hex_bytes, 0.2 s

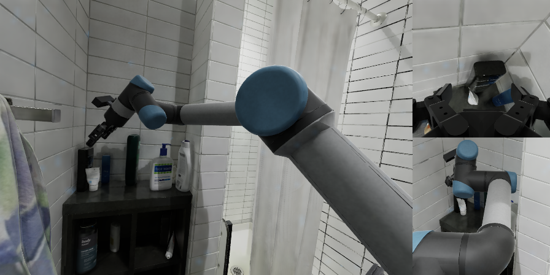R -412 99 634, -63 76 15, -5 -23 97, 85. Camera 591, 1 8 100, 100 -9 0

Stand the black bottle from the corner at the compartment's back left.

81A82E82681F7F27E8015
